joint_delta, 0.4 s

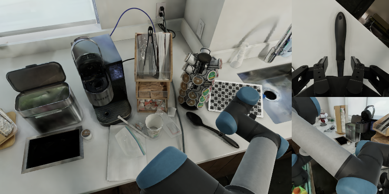R joints -239 -65 90 -115 -90 84, 443 -477 69, 0 0 -100, -61 79 0, 48. Camera 142 -1 912, 57 -15 -80, -27 -96 -1

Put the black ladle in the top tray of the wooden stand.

R499502504497501500499
